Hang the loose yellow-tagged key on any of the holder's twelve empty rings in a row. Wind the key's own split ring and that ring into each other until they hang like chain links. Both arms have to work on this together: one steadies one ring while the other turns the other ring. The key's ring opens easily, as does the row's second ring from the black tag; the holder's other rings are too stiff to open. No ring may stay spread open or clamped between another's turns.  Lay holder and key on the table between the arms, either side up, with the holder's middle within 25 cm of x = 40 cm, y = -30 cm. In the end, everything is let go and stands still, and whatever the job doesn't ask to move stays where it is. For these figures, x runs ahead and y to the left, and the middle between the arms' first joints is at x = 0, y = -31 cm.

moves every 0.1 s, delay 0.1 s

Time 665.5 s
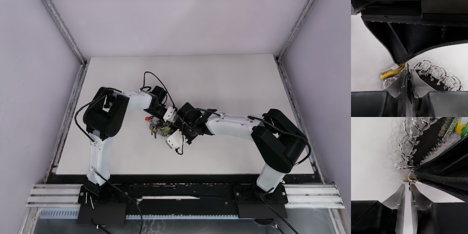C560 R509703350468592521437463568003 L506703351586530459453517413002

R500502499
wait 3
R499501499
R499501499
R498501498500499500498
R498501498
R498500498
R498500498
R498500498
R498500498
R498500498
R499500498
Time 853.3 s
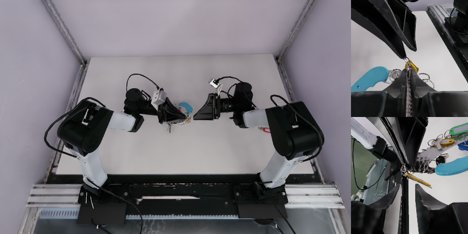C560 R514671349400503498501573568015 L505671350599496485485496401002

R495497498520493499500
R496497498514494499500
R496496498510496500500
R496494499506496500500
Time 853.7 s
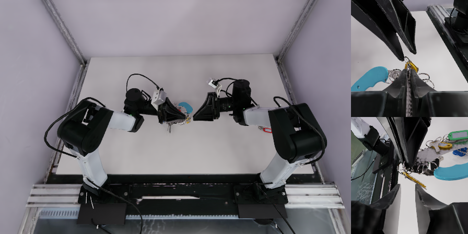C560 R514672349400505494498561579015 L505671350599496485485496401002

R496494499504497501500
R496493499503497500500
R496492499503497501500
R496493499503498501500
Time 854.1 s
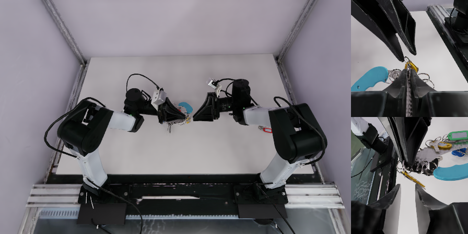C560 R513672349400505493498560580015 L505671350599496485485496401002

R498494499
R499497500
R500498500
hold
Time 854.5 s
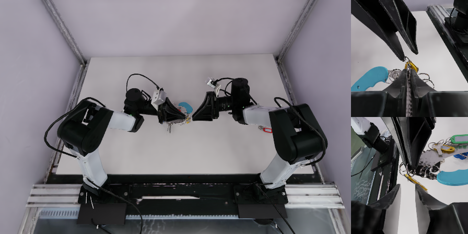C560 R513671349400505492496559581015 L505671350599496485485496401002

hold
hold
hold
hold
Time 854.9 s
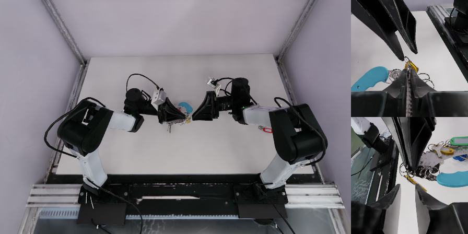C560 R512670349400505492496557582015 L505671350599496485485496401002

hold
hold
R499501499
R498502498
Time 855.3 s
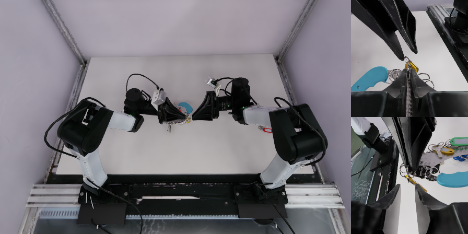C560 R512670349400504492496557582015 L505671350599496485485496401002

R497502498499500499495
R496503498499500499495
R496503499
R496504499
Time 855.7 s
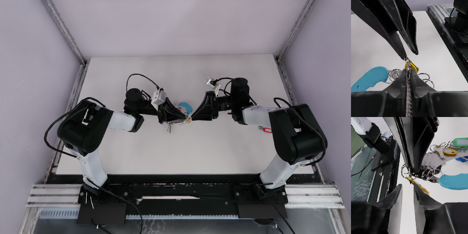C560 R512670348401504491495558582011 L505671350599496485485496401002

R497504500
R497504501
R498504502
R498504503
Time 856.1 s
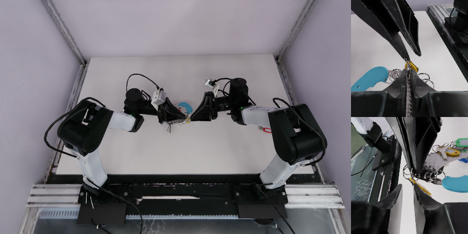C560 R511670347401504489494558581011 L505671350599496485485496401002

R499504503
R499504503
R499504503
R499504502
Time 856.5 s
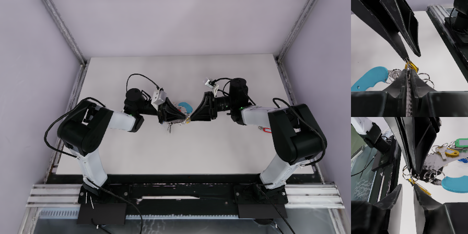C560 R511670348401505490495558581011 L505671350599496485485496401002

R500503501
R500503500
R500503500
R501503499
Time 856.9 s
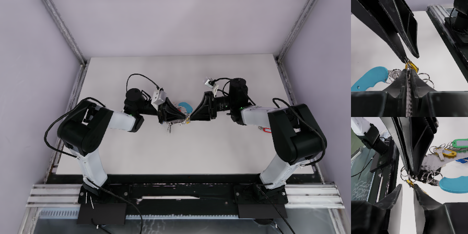C560 R510670348400505492496558582011 L505671350599496485485496401002

R501503499
R501503499
R501503499
R500502499
R500502499
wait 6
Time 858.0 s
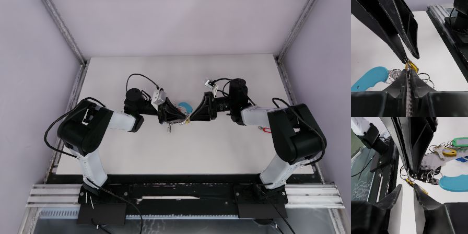C560 R510671348400505492496558581011 L505671350599496485485496401002

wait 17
R500500500500500500490
R500500500500500500490
hold
hold
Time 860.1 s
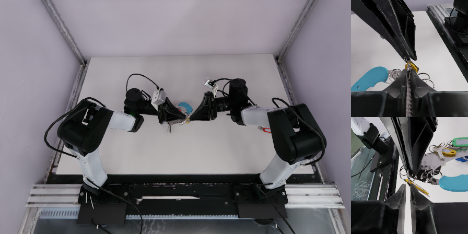C560 R510671348400505492496558581002 L505671350599496485485496401002

hold
hold
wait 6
R500500500500500500514
R500500500500500500507
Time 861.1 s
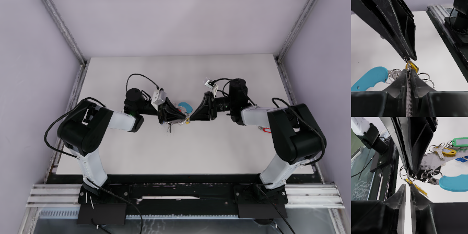C560 R510671348400505492496558581002 L505671350599496485485496401002

R500500500500500500506
hold
hold
hold
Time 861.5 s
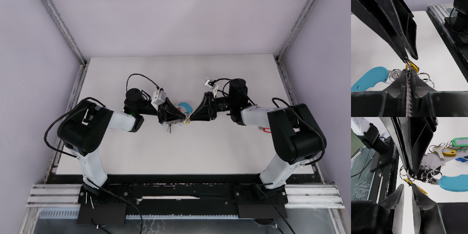C560 R510671348400505492496558581006 L505671350599496485485496401002

hold
hold
R499500500
hold
R498500500
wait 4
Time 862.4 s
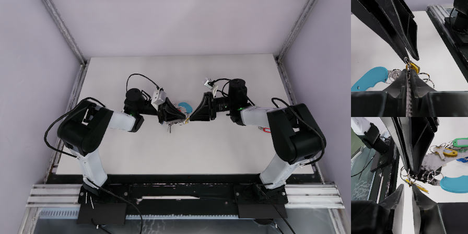C560 R510671348401505491496558581006 L505671350599496485485496401002

hold
hold
R499500501
R498501501
R498501501
R498501501
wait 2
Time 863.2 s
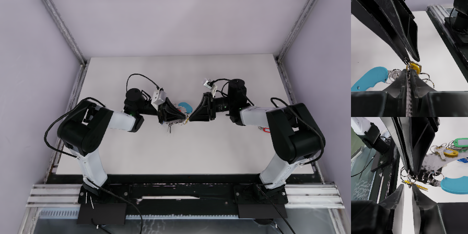C560 R509671347401505491495558581006 L505671350599496485485496401002

hold
hold
hold
hold
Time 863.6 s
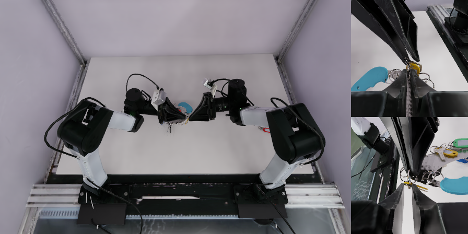C560 R509671348401505491496558581006 L505671350599496485485496401002

hold
hold
hold
hold
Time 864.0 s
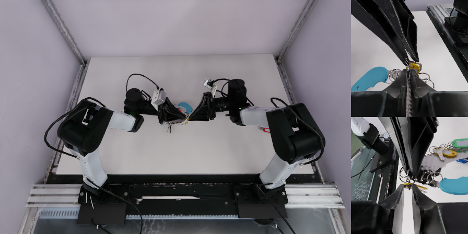C560 R509671348400505492496558581006 L505671350599496485485496401002

R500500500500500500494
R500500500500500500494
hold
hold
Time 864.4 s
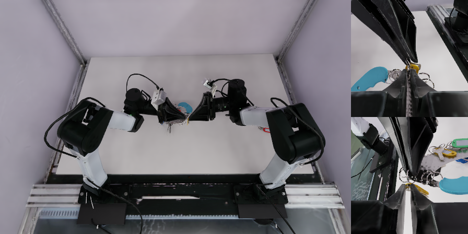C560 R509671348400505492496558581003 L505671350599496485485496401002

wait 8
R501499500
R501499500498500499499
hold
R501498501496501498499
R501498501496501498499
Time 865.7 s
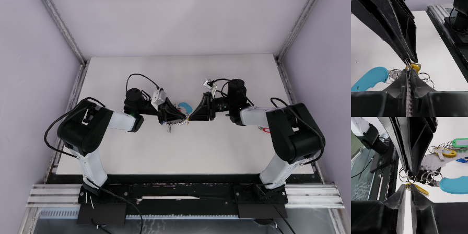C560 R509671348400506492497560580002 L505671350599496485485495401002

R501497502496501498499
R501496502497501497499
R501495502497502497499
R501495503497502497499
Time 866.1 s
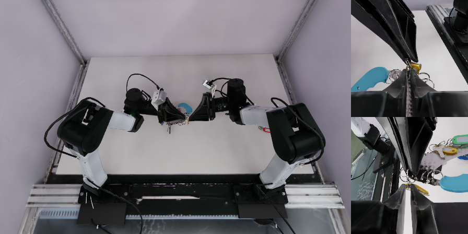C560 R509671348401507492498563578002 L505671350599496485485495401002

R501495503497503497499
R500494503497502497499
R500494504498503497499
R500494504498503497499
